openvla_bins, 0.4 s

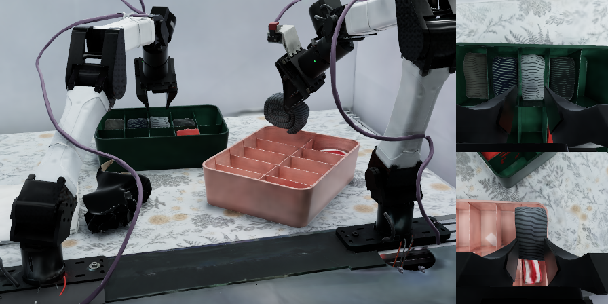R 138 -113 1314, -60 44 68, 51 -44 74, 36. L -176 -122 1474, -10 45 89, 99 -7 15, 44. Camera 539, 0 -93 -36

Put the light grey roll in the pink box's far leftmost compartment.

125 156 151 105 131 121 93 129 144 136 121 128 130 123
